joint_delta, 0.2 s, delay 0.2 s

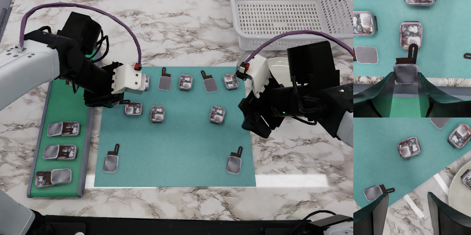R joints 16 77 51 -33 -24 -34, 277 -170 112, 34 53 -78, 84 -55 -1, 59. L joints -17 101 70 -45 27 71, 331 166 68, 7 -48 -88, -100 -2 -7, 34. Camera 7 3 704, 40 0 -92, 2 -100 1

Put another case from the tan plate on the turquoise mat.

R500500500500500500501 L488515485536509487489
